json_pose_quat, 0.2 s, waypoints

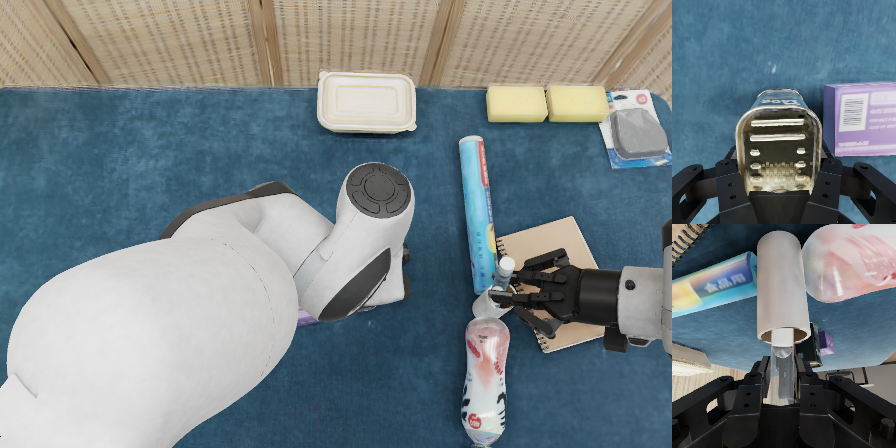R 474 -208 128, 13 81 -57, -98 19 6, 21. L 482 4 60, 0 0 -100, -30 95 0, 52. Camera 253 21 862, 36 4 -93, 15 -99 1
{"right": {"position": [0.474, -0.208, 0.128], "rotation": [0.343, -0.551, 0.692, 0.316], "gripper": 0.021}, "left": {"position": [0.482, 0.004, 0.060], "rotation": [0.001, -0.152, 0.988, 0.000], "gripper": 0.052}}

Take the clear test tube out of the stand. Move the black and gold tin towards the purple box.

{"right": {"position": [0.470, -0.208, 0.163], "rotation": [0.343, -0.552, 0.691, 0.316], "gripper": 0.000}, "left": {"position": [0.478, 0.006, 0.068], "rotation": [0.000, -0.153, 0.988, 0.000], "gripper": 0.012}}
